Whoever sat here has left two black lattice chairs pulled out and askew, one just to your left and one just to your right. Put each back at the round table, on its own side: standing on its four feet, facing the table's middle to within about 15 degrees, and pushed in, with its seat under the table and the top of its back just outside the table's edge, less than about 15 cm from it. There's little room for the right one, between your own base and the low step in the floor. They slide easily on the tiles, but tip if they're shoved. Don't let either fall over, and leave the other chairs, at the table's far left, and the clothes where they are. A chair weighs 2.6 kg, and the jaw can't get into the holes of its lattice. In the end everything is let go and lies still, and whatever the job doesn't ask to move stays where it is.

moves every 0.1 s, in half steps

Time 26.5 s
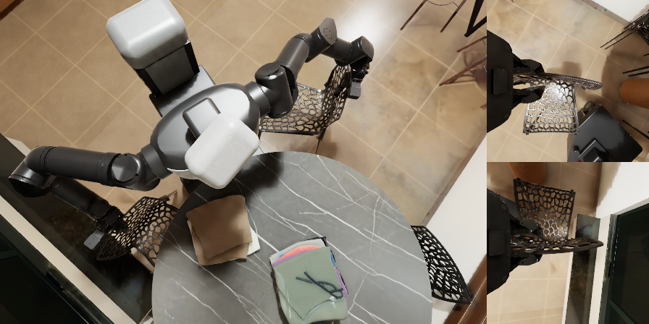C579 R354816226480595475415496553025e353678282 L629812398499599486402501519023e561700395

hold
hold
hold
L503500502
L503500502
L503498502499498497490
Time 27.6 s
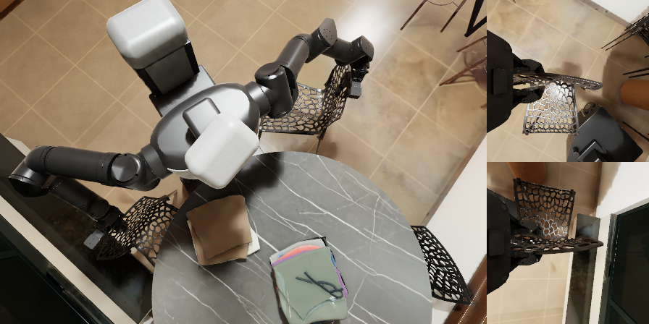C579 R354816226480595475416496553025e353678282 L630813399500599486402502517024e561700395

L511498502499494497490
L512498500498494496490
L513498498498494496490
L514498499498492496490
L514498499498490496490
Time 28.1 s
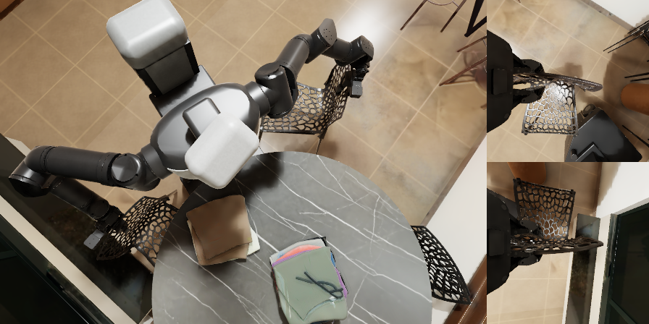C579 R354816226480595475416496553025e353678282 L632813401501599487401503513024e561701394

L514498499498490496490
L514496499498492496490
L515496497498492496490
L517496498498492496490
L518496497497492498490
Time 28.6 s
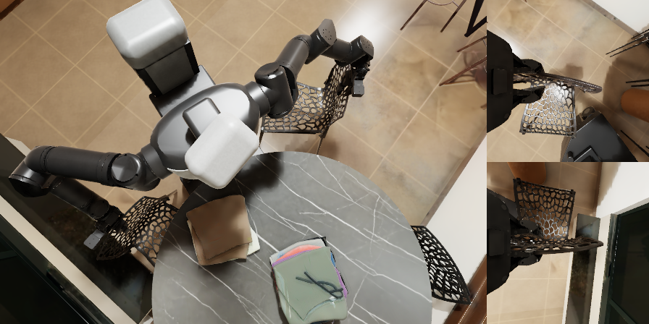C579 R354816226480595475416496553025e353678282 L633813402503599487400503506025e561701394

L518496497497492498490
L518496497498492496490
L516496496499492497490
L518496497499492497490
L518496497498492496490
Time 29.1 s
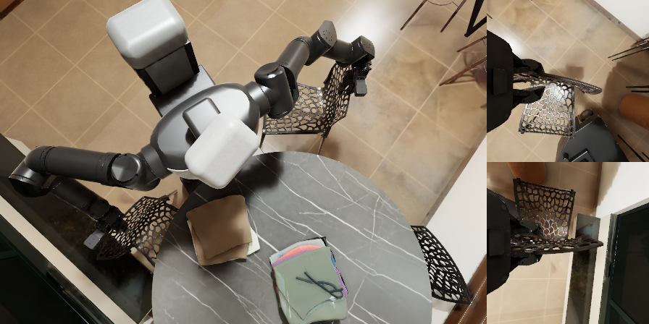C579 R354816226480595475416496553025e353678282 L635813403504599487400504500025e562702393

L517496498497492498490
L515496497498492499490
L516496496499492497490
L515496495499494497490
L514494496498494496490
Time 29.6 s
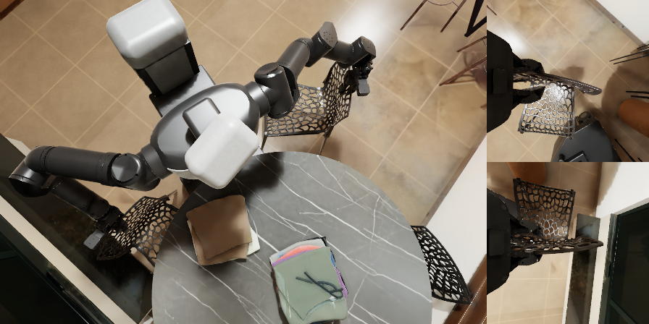C579 R354816226480595475416496553025e353678282 L636813403504599488400504494025e563703392

L515494497498492496490
L515496497498492496490
L514496496498492499490
L514496496498492499490
L516496496498492496490
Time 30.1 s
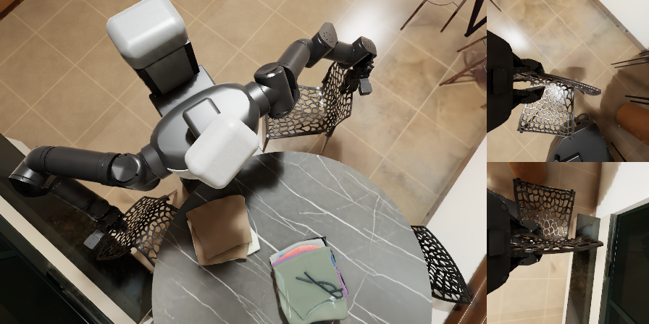C579 R354816226480595475416496553025e353678282 L637813404505599488401503488025e563703392

L515496495498492496490
L515496495499492497490
L515496495498492496490
L516496493498494496490
L516494493498492496490
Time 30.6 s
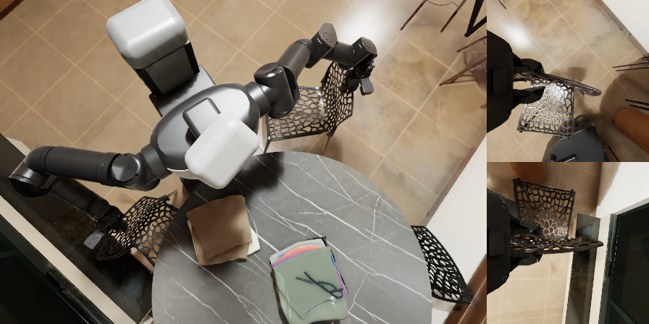C579 R354816226480595475416496553025e353678282 L638813405506599489402503482026e563703392

L514494492498492496490
L513496494498492496490
L513496494498492496490
L512496495498492496490
L513496494498492496490
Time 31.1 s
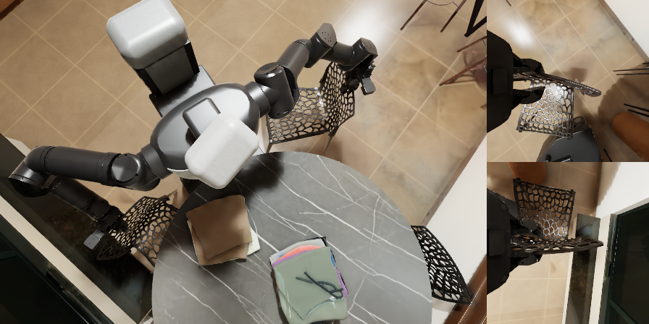C579 R354816226480595475416496553025e353678282 L639812405507599489403504476026e563703392

L515496495498492496490
L515496495499494497490
L513496494499494497490
L514494492498494496490
L514494492498494496490
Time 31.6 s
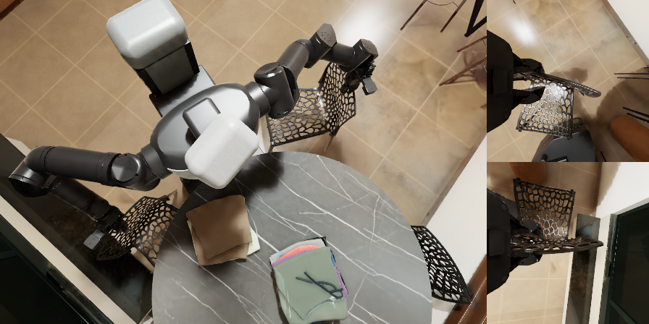C579 R354816226480595475416496553025e353678282 L639812405507599489404504471026e562704392

L513496494
L513496494
L512496495
L510496494
L510496494
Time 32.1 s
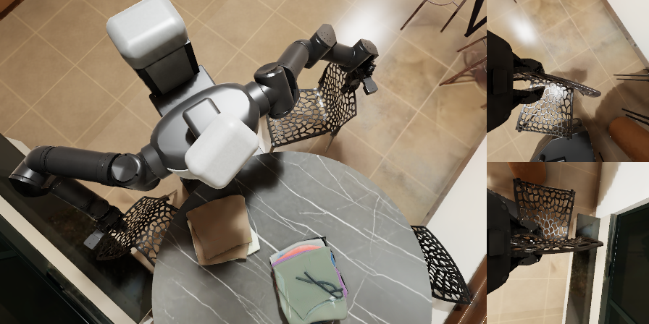C579 R354816226480595475416496553025e353678282 L640812405508599489405504470026e563704392

L509496496
L505498499
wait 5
L502498501500498500490
hold
L500498500500496500490
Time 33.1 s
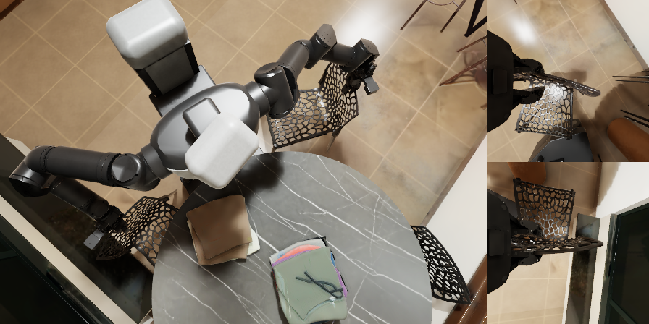C579 R354816226480595475416496553025e353678282 L641812404509599489405505468026e563704392

L500500500500494500490
L497500501500494500490
L496502502499492502490
L496502502499492502490
L497502501499492502490
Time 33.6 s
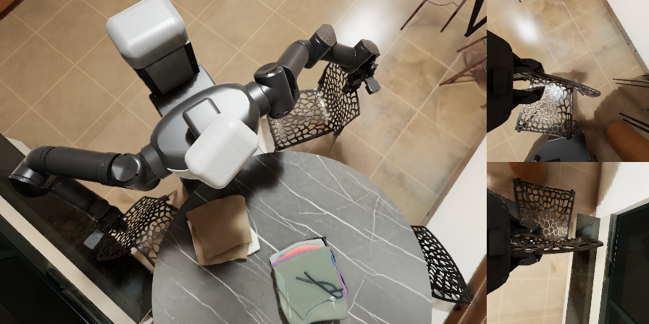C579 R354816226480595475416496553025e353678282 L641811405509599489407505464026e562704392

L497502498500492500490
L497500498500492500490
L496500500500492500490
L496502502499490502490
L496502502499490502490
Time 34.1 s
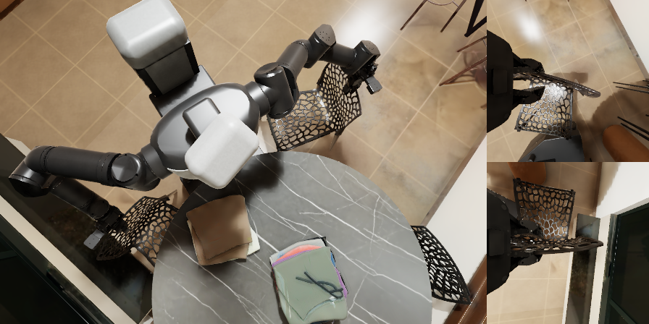C579 R354816226480595475416496553025e353678282 L642811405510599490410505458027e562704392

L497502501499490502490
L497502498500492500490
L497502498500492500490
L497502501499490502490
L496502502499490502490
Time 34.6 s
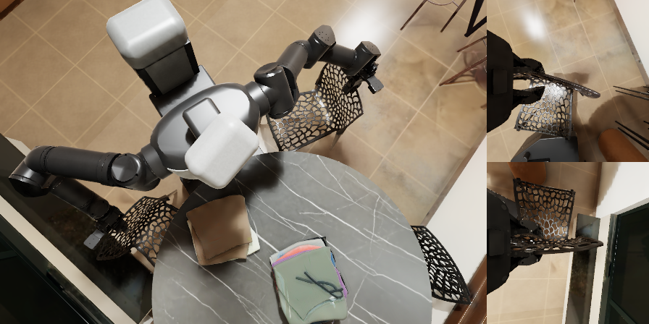C579 R354816226480595475416496553025e353678282 L642811405511599491413505451027e562705392

L497502501499490502490
L498500499500492500490
L498500499500492500490
L497500501500492500490
L496502502499490502490
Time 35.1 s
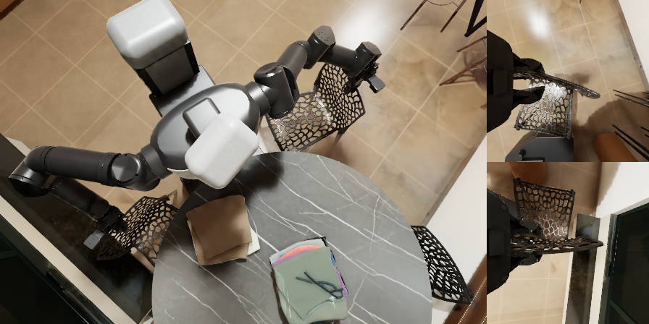C579 R354816226480595475416496553025e353678282 L642810405511599491416505445027e562705392

L497502501499490502490
L498502499500492500490
L498500499500492500490
L498500499500492500490
L497502501500492500490
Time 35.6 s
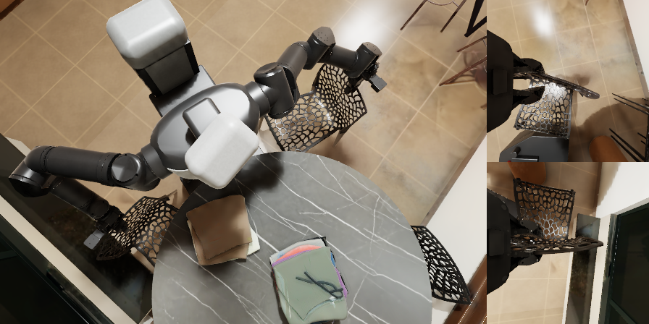C579 R354816226480595475416496553025e353678282 L643810405512599492420505440027e562705391

L497502501499492502490
L497502501499490502490
L497502501499490502490
L498500499500492500490
L498500499500492500490
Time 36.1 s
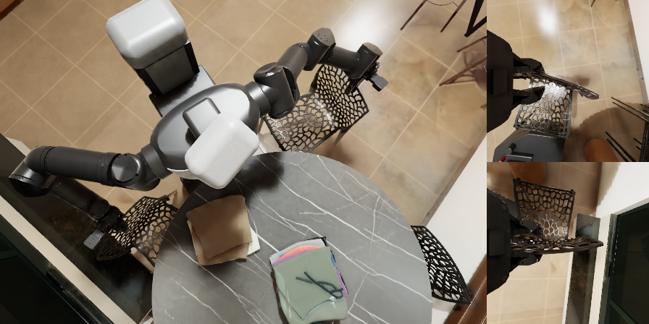C579 R354816226480595475416496553025e353678282 L643810405513599493425505434027e562706391

L497500501500492500490
L497502501500492500490
L497502501499492502490
L498502499499492502490
L498500499501492503490
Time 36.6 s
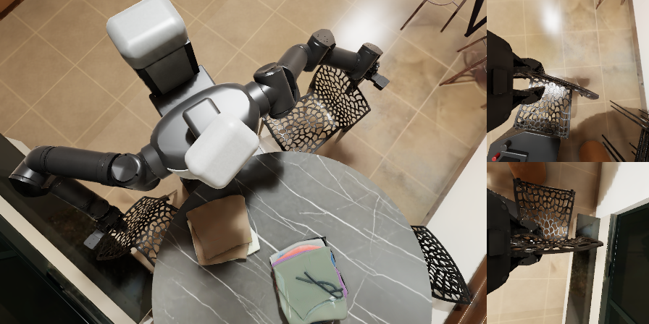C579 R354816226480595475416496553025e353678282 L643810406513599493430504429027e563706390

L498500499502492501490
L498500499500492500490
L497500501500492500490
L497500501500492500490
L498502499502492501490
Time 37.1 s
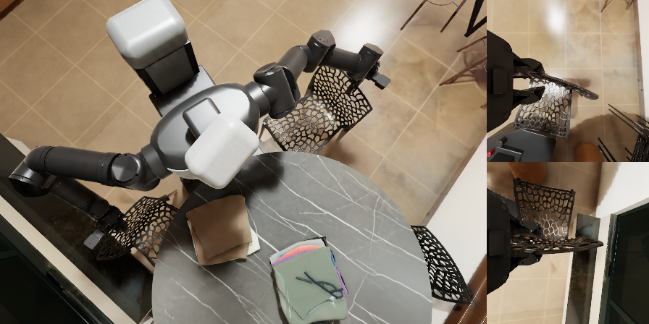C579 R354816226480595475416496553025e353678282 L644810406514599494435505424028e563707389

L498502499501494503490
L498502499499496502490
L496500500500496500490
L496500500
hold
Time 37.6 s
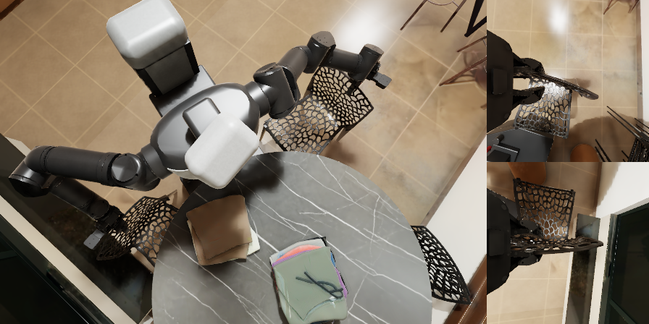C579 R354816226480595475416496553025e353678282 L644809405514599494438505422028e563707389

L495502501
L495502501
L496502502
L497502501
L497502501
L497502501
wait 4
L497502501501498503490
hold
L498500499501496503490
hold
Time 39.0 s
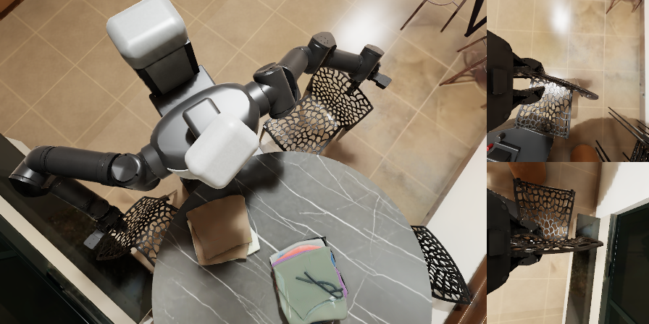C579 R354816226480595475416496553025e353678282 L643810406513599495439504421028e564707388

L504498498500496500490
L504498498500494500490
L505498499500492500490
L505496499501492498490
L505496499501492498490
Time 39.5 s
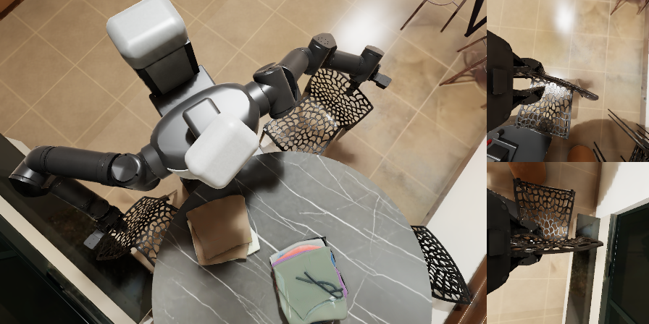C579 R354816226480595475416496553025e353678282 L643810405512599497443504418028e564708387

L507496500499492497490
L507496500498490499490
L507496500498490499490
L508494498501490498490
L509494496501490498490
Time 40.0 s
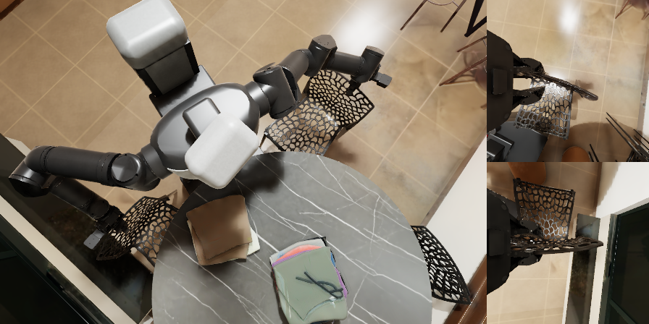C579 R354816226480595475416496553025e353678282 L643810405513599497449504414028e565709386

L509494496499490497490
L508494498498490499490
L507496500500490500490
L508496498501490498490
L508494498501490498490
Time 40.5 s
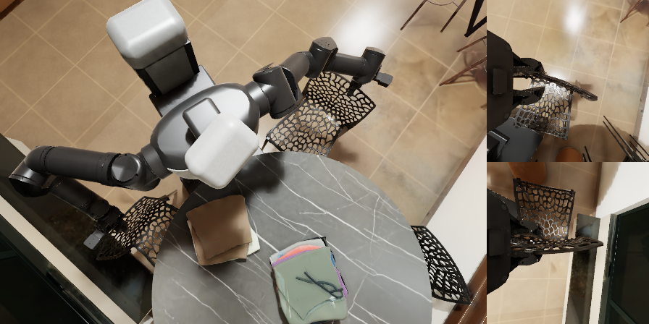C579 R354816226480595475416496553025e353678282 L643810405513599499456504410028e566709385

L508494498499490497490
L508494498499490497490
L508496498500490500490
L506496497500490500490
L506494497501492498490
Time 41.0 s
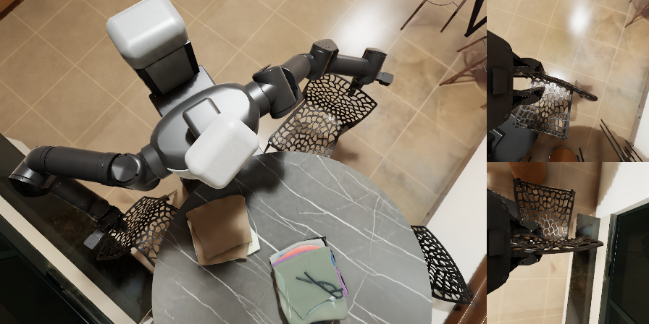C579 R354816226480595475416496553025e353678282 L644810405513599499464504407029e567710383

L508494498501492498490
L508494498501490498490
L508494498498490499490
L508494498499490497490
L508494498501490498490
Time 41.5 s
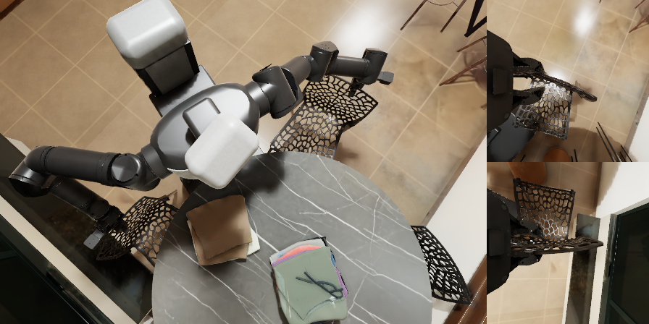C579 R354816226480595475416496553025e353678282 L644810405513599501471504404029e568710381

L509494496501490498490
L507494495500490500490
L507494495500492500490
L509492496501492498490
L509492496501490498490
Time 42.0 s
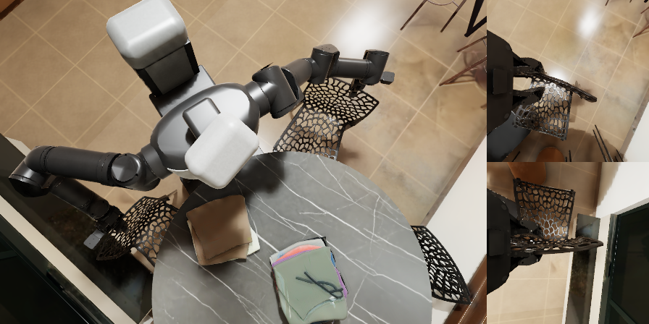C579 R354816226480595475416496553025e353678282 L644810404513599502478505402029e570711379

L507492495499490497490
L507494495499490497490
L507494495500492500490
L507494492500492500490
L507494492501492498490
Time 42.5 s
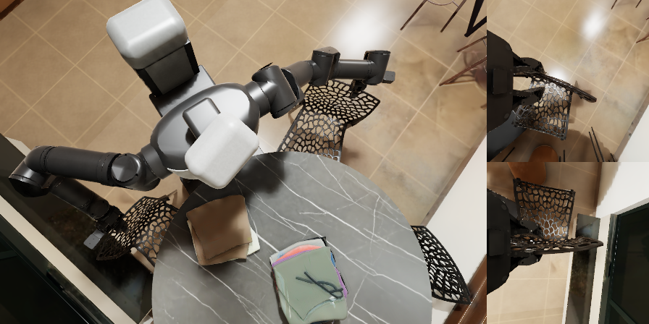C579 R354816226480595475416496553025e353678282 L644810403513599503486505401029e571711377

L507494495501490498490
L508494493500490500490
L507494492500490500490
L507492492501492498490
L507494492499492497490
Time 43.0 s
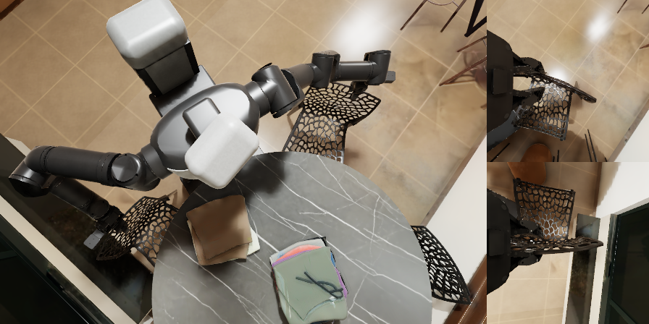C579 R354816226480595475416496553025e353678282 L644810402512599504494505400030e572712375

L507494492
L508494491501496498490
L506494490501494498490
L507494492
L507496492498496499490
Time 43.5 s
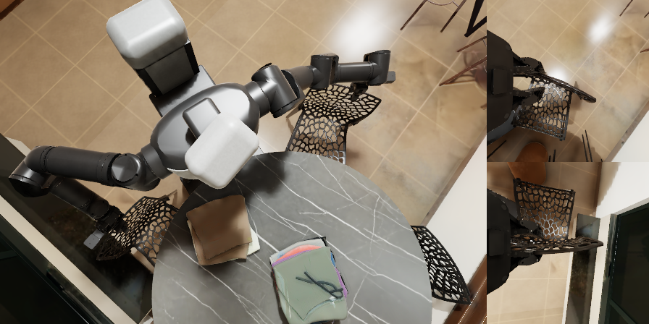C579 R354816226480595475416496553025e353678282 L644810400513599505498505400030e572713374

L507496492500496500490
L506494494
L506494497
L505494499
L505494499
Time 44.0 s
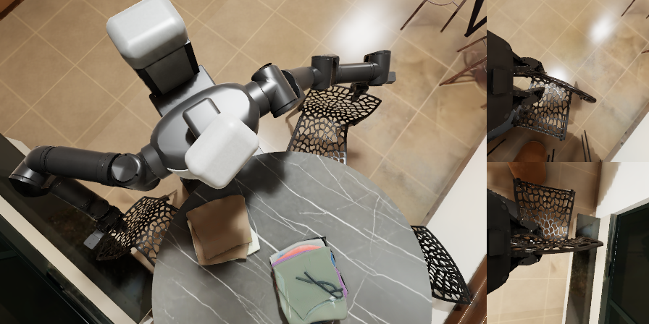C579 R354816226480595475416496553025e353678282 L644810400512599505500505400030e573713373

L505494499
L504494500
L504494500
L506496501
L503498502
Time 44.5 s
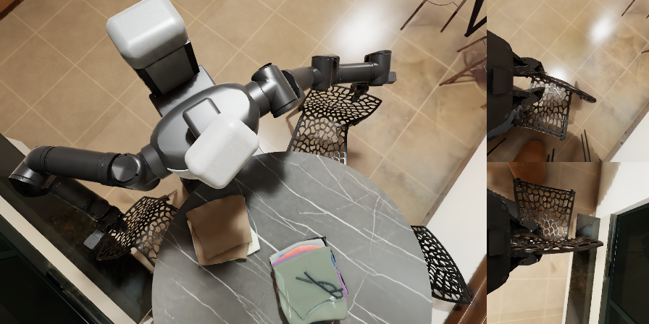C579 R354816226480595475416496553025e353678282 L645809399512599505500505400030e573713373

L503498502
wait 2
L502498501
L504500498
L503500495501498498490
L505500491
L504502489
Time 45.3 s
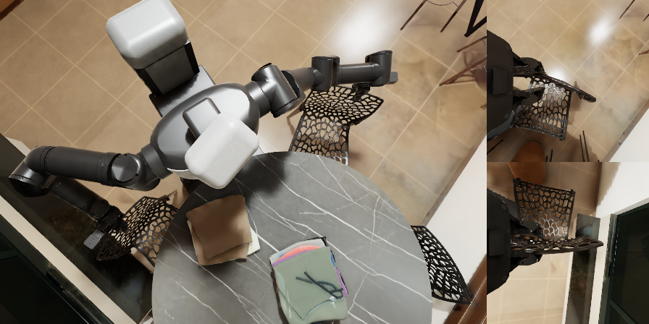C579 R354816226480595475416496553025e353678282 L646809399514599506501506400030e573713372

L505504484498498499490
L504504481497496498490
L503504479
L505506475497498498490
L505506475498498496490
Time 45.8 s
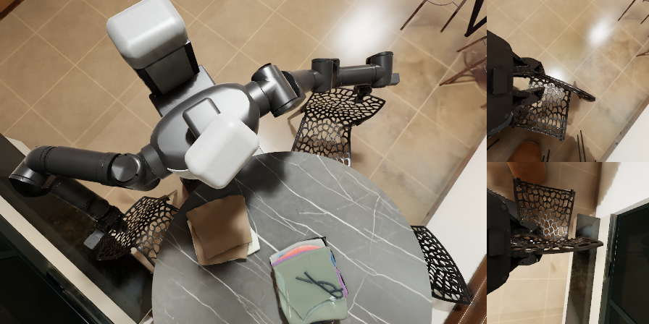C579 R354816226480595475416496553025e353678282 L649808396516599507503506400030e573714371

L504506472
L503506471497496498490
L503506471
L503508471
L503508471497498498490
